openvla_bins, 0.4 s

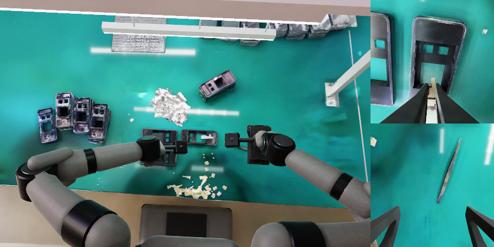R 218 84 1074, -9 30 95, 5 -95 31, 75. L -103 112 1149, 0 30 95, 9 95 -30, 9. Camera 1169, 1 -31 -95

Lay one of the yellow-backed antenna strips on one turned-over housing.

128 128 128 128 128 128 215 127 131 133 128 128 128 12
